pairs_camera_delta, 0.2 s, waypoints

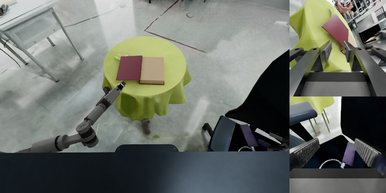R 656 224 685, -31 -26 91, 91 -36 20, 80. L -133 -60 707, 27 -53 81, 64 -52 -56, 30. Base. Camera 656, -2 -52 -85

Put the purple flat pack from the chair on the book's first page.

R: position x=+8 y=+7 z=+4 rotation rx=-0.7 ry=+0.8 rz=+1.1 grip=-1 | L: position x=+0 y=+0 z=+0 rotation rx=+0.1 ry=+0.0 rz=+0.0 grip=+2 | base forward=+0 left=+0 turn_left=+0.0
